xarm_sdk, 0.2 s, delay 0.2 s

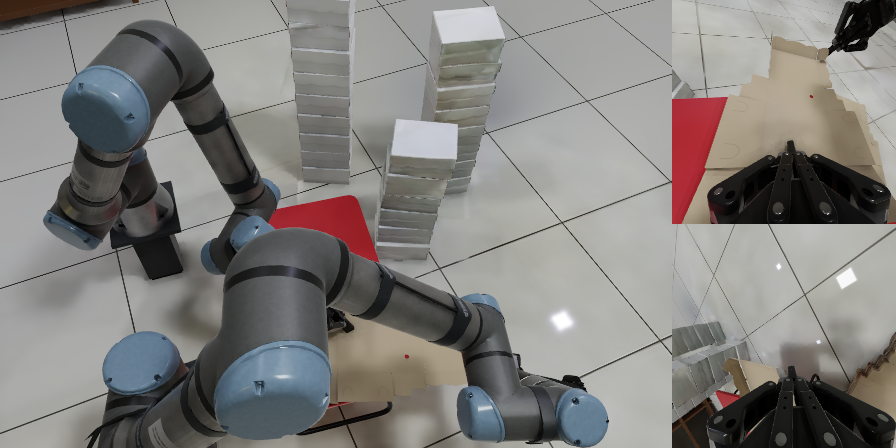R 601 -400 33, 3 53 -85, -40 -77 -49, 1. L 374 -195 17, 49 -37 -79, -28 -92 26, 0. Camera 189 -703 1088, 18 57 -80, 95 -31 0
right.set_servo_cartesian([601.4, -400.1, 33.4, -149.9, 10.7, -21.3])
right.set_gripper_position(9)
left.set_servo_cartesian([374.5, -195.3, 16.7, 162.0, -33.8, -6.8])
left.set_gripper_position(3)

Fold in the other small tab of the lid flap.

right.set_servo_cartesian([599.8, -388.2, 44.1, -149.9, 10.6, -21.2])
right.set_gripper_position(3)
left.set_servo_cartesian([372.8, -194.8, 14.8, 162.1, -33.5, -6.9])
left.set_gripper_position(1)
